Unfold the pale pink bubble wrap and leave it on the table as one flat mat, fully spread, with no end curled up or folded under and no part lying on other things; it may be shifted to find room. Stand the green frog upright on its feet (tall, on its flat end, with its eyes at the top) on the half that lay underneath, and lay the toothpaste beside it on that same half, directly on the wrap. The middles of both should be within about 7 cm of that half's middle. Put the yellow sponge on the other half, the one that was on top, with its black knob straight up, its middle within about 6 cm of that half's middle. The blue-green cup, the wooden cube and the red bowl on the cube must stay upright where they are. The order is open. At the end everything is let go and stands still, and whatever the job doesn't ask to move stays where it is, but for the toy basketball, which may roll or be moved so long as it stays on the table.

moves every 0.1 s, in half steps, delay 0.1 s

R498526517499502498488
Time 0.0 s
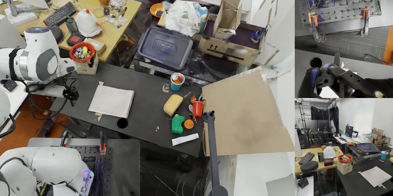C563 R406690339493595470401496513085e413584247

R497550531497504497488
R495574545496504495490
R495568538495504497500
R493574542493506495500
R491574549493506495500
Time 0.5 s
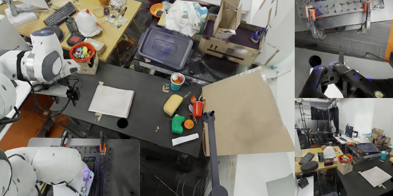C563 R406698344493595470401497514073e412581256

R490576557495508494500
R491560552495506494500
R491564552495506494500
R492568556494506492500
R491576562494506492500
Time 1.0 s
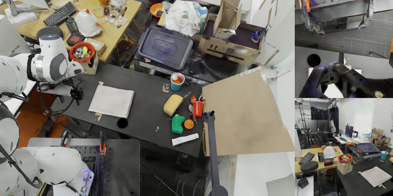C563 R405711351495595468402500517073e412580273

R493564552495504494500
R495568553495504491488
R496572555498504488488
R495580561499502486490
R496566549498502488500
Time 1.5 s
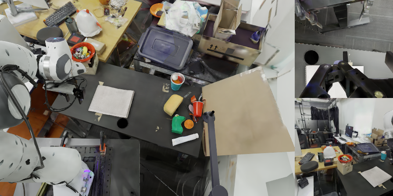C563 R404723359497594467402504520062e411582291

R495570551499500486500
R496574555500500484500
R495580561503500482500
R494566549503500485500
R493572552505500483500
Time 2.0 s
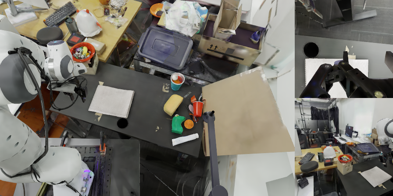C563 R404736368504595468403511521061e410587306

R495576553505498481500
R497582559506498479500
R498568548505498481500
R501574551506498479488
R502576556509498477488
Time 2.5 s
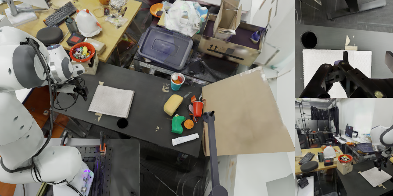C563 R402748375513595472404519520060e407594319

R504584561511496473490
R502570550508496478500
R501574551509496477500
R503578557511496476500
R505582560513494471500
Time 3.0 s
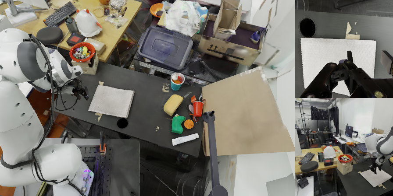C563 R401760383525594477407530519049e401604330

R503572552511496476500
R502568547509496477500
R504558543509496480500
R509550542509496482500
R508544538507496484500
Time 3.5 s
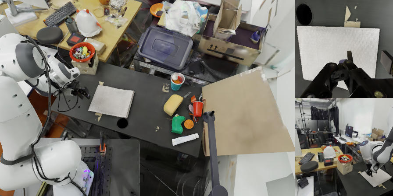C563 R401771390537591483410540519049e392614337

R508538532507496486500
R507532528507496486500
R509526524505496488500
R508524522505498488500
R506522521505498491500
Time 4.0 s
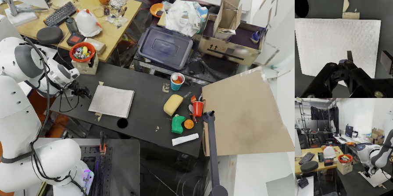C563 R401777394543589487413545519049e388620339

R508522519505498491500
R507518515504498492500
R509514511504498492500
R508510509502498493500
R508506506502498493500
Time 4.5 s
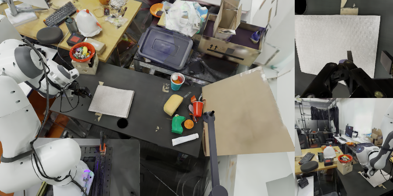C563 R401780396545589488414546519049e386624340

R508504506502498493500
R509504505501498494500
R507504502
R506502501
hold
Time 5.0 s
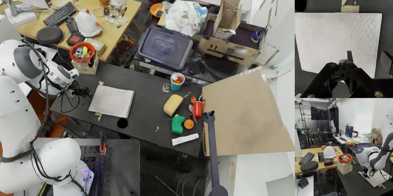C563 R401780397547588489414548519049e385625341

hold
hold
hold
hold
hold
hold
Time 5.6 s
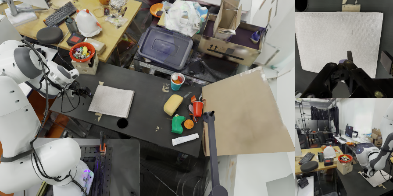C563 R402780397547587489415549519049e385625341

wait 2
R503520513
R506540526
R510560538
R514572543
R513564535
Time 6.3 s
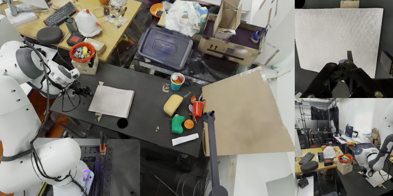C563 R402783400548587490415549519049e384628342

R511560532
R508552529
R506546526
R505538519
R506534511
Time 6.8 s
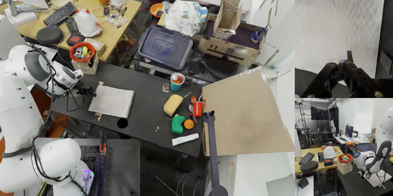C563 R405792405549587490416550520049e385638346

R507532505
R507528502
R506524501
R503522500
R500520500498498507500
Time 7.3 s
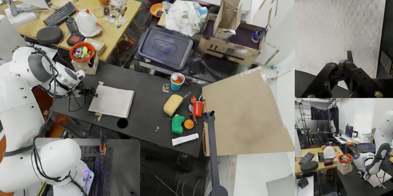C563 R406795406550586490416551520049e385641347

R500518500499498506500
R498518501499498506500
R498518501499498506500
R498520504499498506500
R498520504499498506500
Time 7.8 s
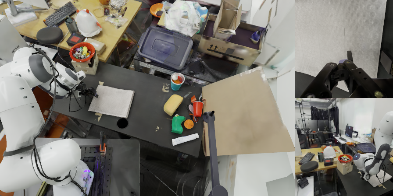C563 R407796406550586489416551519049e385642348

R498520504499498506500
R497520503499500506500
R497518503499500506500
R497516503499500506500
R497514503499500506500
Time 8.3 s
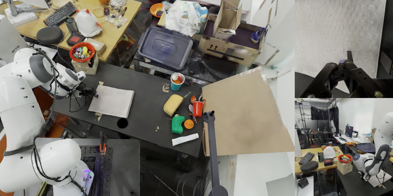C563 R407797406550586490416551519049e385643348

R497512503499500506500
R498512501499500506500
R498510501499500506500
R497508500499500506500
R497506500
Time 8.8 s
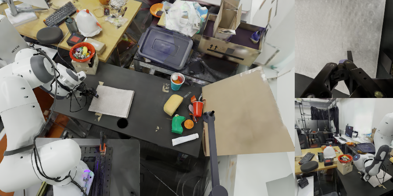C563 R407798406549587489416550519049e385644348

R497506500
R496504498
R496504498
R496504498
R496504498
R496504498
R496504498
R496504498
R499502498
R503500497
R507500496
R512500496
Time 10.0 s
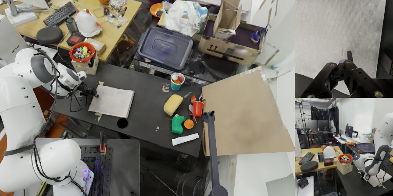C563 R407798406548587489415549519049e386644348

R512500493500500503460
R511500491498500501460
R507500489500500500460
R502498490500500500462
R500494490500500500472
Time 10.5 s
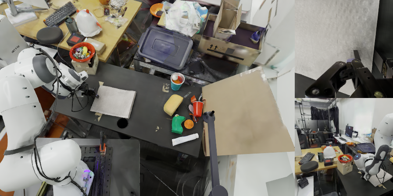C563 R408799407547588489415548519024e387644349

R500492490500500500481
R501492492500500500487
R501492492500500500487
R499492493500500500487
R499492493
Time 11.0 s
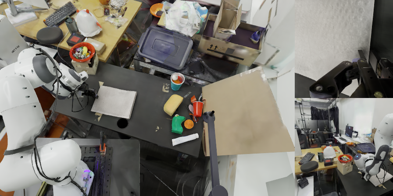C563 R408800406547588489414548519013e387644349

R499492496
R500492500
R500494503
R501496504
R501498504
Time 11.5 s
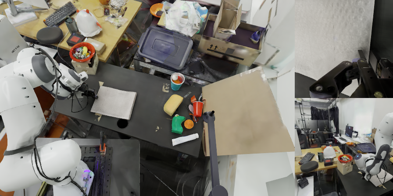C563 R408799405547588489414548519013e387643348

hold
hold
hold
R494478502
R487456503
R463438505
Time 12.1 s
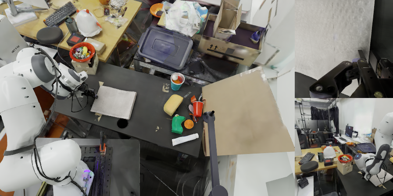C563 R408798406547588490414548519013e386642348

R440424502499504498490
R421432498497508497490
R406444492496510498490
R403462489494512499490
R403472492494512499490
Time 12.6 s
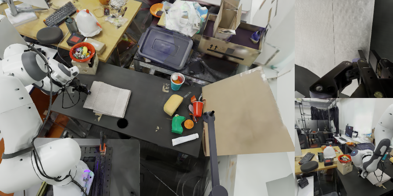C563 R396787408547588491415548520013e383635345

R406478499496512501490
R413480504497512500490
R437486505497510500490
R444488504497510500490
R451492504496510501490
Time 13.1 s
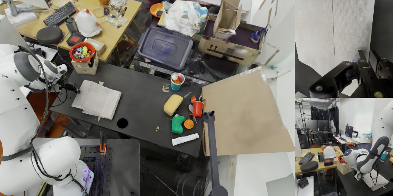C563 R381782408547588489416548524013e377634342

R454494504496510501490
R458496503496508501490
R463498502496508501490
R467502501496506501490
R470502501494506499490
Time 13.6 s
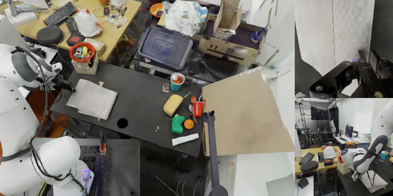C563 R374779408546588488416548525013e376634341

R473504502494506499490
R471504503497508500490
R473508502497508500490
R478510502496506501490
R484512500496506501490
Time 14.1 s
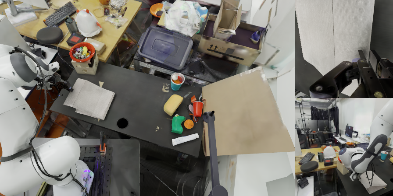C563 R370778408547588488416548526013e375634341

R488514502496506501490
R490514500496506501490
R490514500494506499490
R493514501494506499490
R491512502
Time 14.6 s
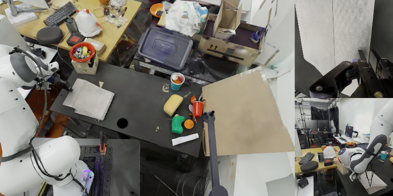C563 R370778408547587486417549527013e375635341

R494510505
R498506504
hold
hold
hold
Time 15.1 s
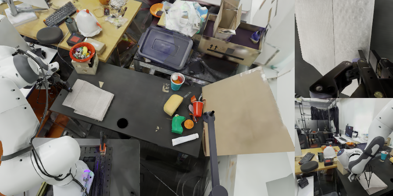C563 R369780409546587484417549528013e375638342

R500496497
R499496496
R500496497
R500496497
R500496497
R502496499
R502496499
R525456490505498516490
R547418482511498530490
R569382474515500544490
R588354462516500551490
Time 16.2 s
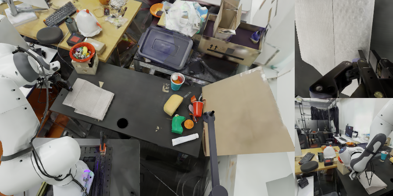C563 R371776409541590487414543528013e378632341

R567382458513500541490
R568388447514500543490
R564398442517500546490
R577404440518500550490
R598400440520500553490
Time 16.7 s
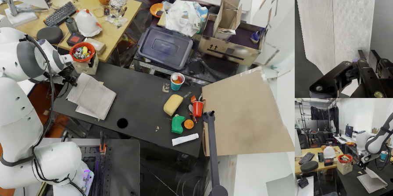C563 R385756406514599493406516531013e398607332

R603408446521500548490
R600420452521500542490
R590430455521500535490
R581444460519500533490
R582452464520500530490
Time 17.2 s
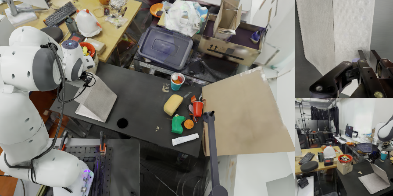C563 R403743398483599502407483532013e418594318

R588456469518500529490
R594466470517502527490
R596470468516502529490
R594474470514500530490
R569480477511500520490
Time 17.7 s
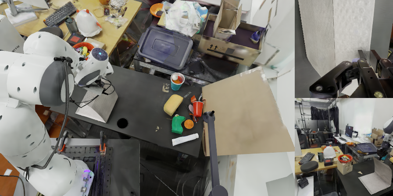C563 R419737392462592511413461529013e428590310

R569486480511502520490
R570492484509502521490
R580494484510502525490
R573498492508502519490
R582512493508504519490
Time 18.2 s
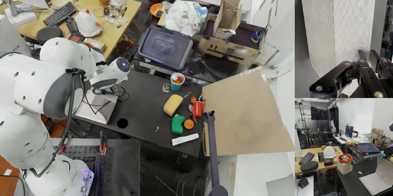C563 R431736385449585515419447526013e436591306

R582524493509504521490
R588532490509504524490
R576530495507504518490
R580540494505504516490
R582546493504504515490
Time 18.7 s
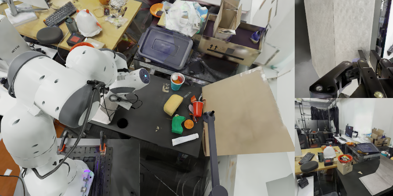C563 R444738381439577519427436523013e446595305

R588552490504502515490
R576546489503500510490
R578556485502500509490
R580564484501500507490
R584572480499498506490
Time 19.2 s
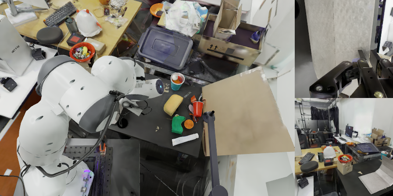C563 R455745379433570524434429522013e457603306

R571564483
R571570483498498504490
R573576482498498504490
R578582478498498504490
R567572481
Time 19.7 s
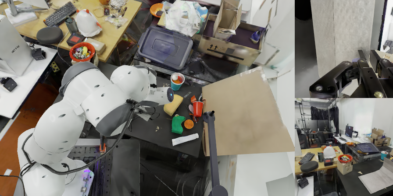C563 R465754376430567525436426520013e467612308

R566578480497498503490
R565586478497498503490
R569594477497498503490
R559582480
R558588479
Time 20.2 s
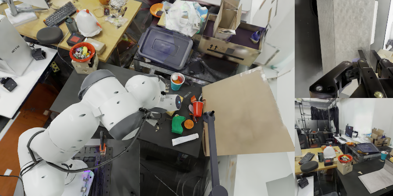C563 R474765374428564526439424520013e474623309

R558594479
R561602476
R550586479
R557588474492498494490
R564588471490498485490
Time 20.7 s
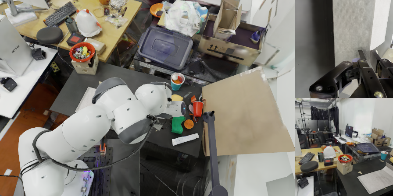C563 R482777372428564526439423520013e480635309

R558570473490496485490
R564566471488496479514
R571566470486496470507
R577566468484498464538
R579564467481498461530
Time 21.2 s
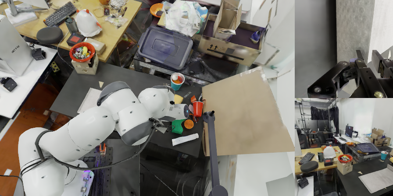C563 R490786369433569525434428521021e481641310

R570532469478498454539
R560500469475498448532
R546458470473498442523
R529422469472500440514
R517426468476500455506
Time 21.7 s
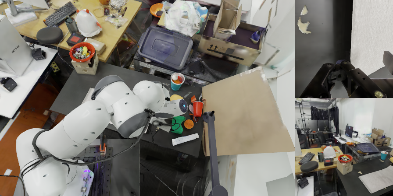C563 R501789368453586519418449525059e477637315

R508444465482502471500
R507472461486502483500
R514494457490504488500
R518506462491504489500
R519508469491504489500
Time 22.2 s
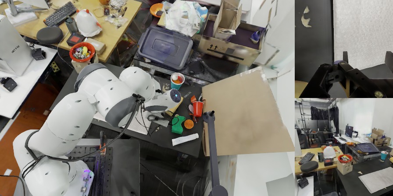C563 R500780368463592513412461527062e469624318

R512504480494502492500
R508498491496502495500
R504494499
R501494502
R500496503
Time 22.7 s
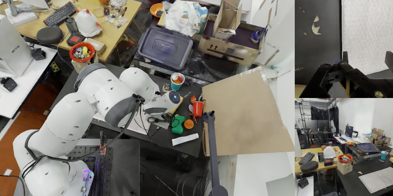C563 R502781364467594511411465530062e469624318

hold
hold
hold
hold
hold
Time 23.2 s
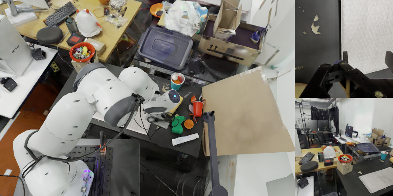C563 R502780364467594511411466530062e468623318

hold
R528502487494512492500
R555502473490526485500
R552500475490524485500
R558498470489528483500
R564496468488534482500
R549496475490528485500
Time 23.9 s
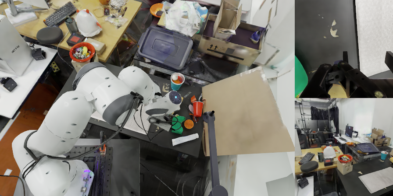C563 R511781360477597508413476544062e467623319

R554496471489530483500
R562498468489534480500
R549498475492528484500
R554500471492532484500
R562504468492536481500
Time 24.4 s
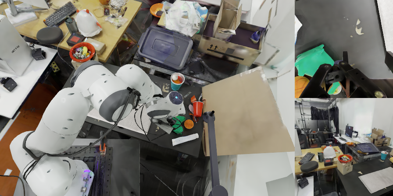C563 R523779354490599504421490561062e465623321

R553506473493530485500
R560510469495532484500
R569514467495536481500
R561516473497530484500
R568518473498532481500
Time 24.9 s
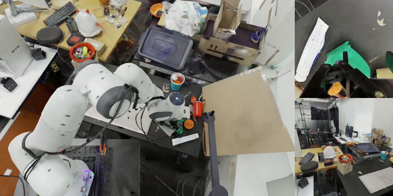C563 R534777347503600500434502576062e464624323

R577518471501534479500
R569518477500530482500
R572520475502532480500
R573520476503532482500
R572520477503530482500
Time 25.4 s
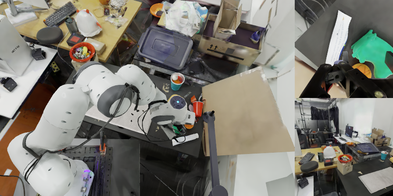C563 R546777340515599497451510587062e464627325

R553522485503522487500
R547522488501518489500
R542522491502516490500
R541520493502516490500
R536522494502514493500
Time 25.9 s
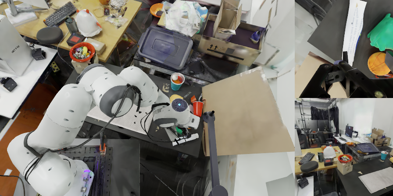C563 R555776336523597495464513592062e465631326

R531522493502512493500
R529522494502510493500
R527522496502510493500
R525522495501510494500
R525522495502508496500
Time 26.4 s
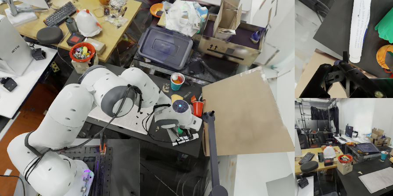C563 R559776334527596494471514595062e466633326

R519522498502506496500
R514522501
R510522502
R508522504
R507522502
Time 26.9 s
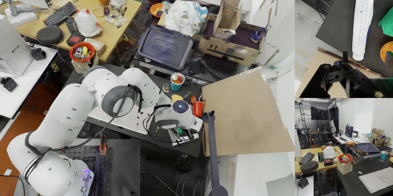C563 R561776333529596493474515595062e466634327

R507522502
R507520502
R504516502
R503508503
hold
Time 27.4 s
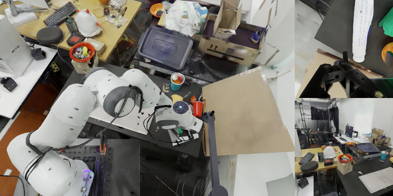C563 R562779333529596493475514596062e467636328

hold
R498496501
R497496500
R497496500
R497496500
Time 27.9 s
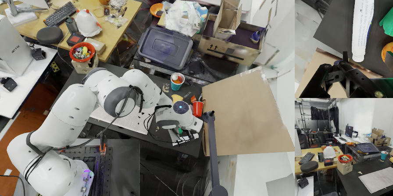C563 R562779334529595494474514596062e467637328

R497496500
R497496500
R497496500
R497496500
R497496500
R496498501
R494498499
R494500499
R496500498
R495500497
R496500498
hold
